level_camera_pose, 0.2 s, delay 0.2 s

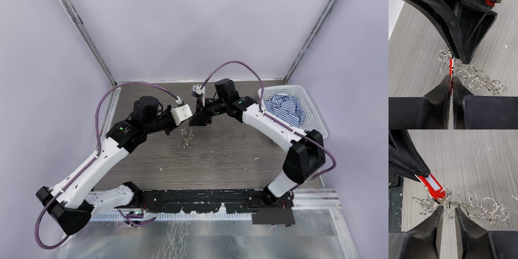R -26 624 394, -93 37 -3, 8 27 96, 16. L -66 581 374, 72 47 51, 38 35 -86, 4. Camera 856, -2 87 49, 100 3 0
R493656349407537497508527596016 L484645344572547551538535414004

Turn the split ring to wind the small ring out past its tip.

R494656349407537497508526596016 L482649342569553549537532413000
